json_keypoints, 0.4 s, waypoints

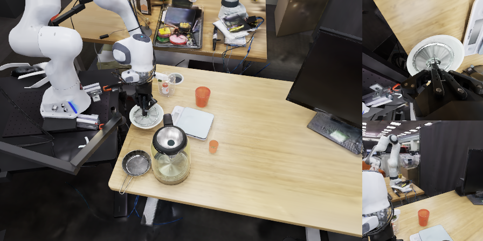R 319 -105 58, -8 -32 -94, 77 -62 15, 4. Camera 382 -863 974, 8 60 -79, 99 -13 1
{"arm": {"points": [329.2, -65.7, 170.9, 310.3, -97.4, 56.1, 328.7, -112.0, 59.6]}}

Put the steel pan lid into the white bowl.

{"arm": {"points": [332.1, -66.2, 163.1, 315.8, -100.3, 48.8, 331.3, -112.6, 52.0]}}
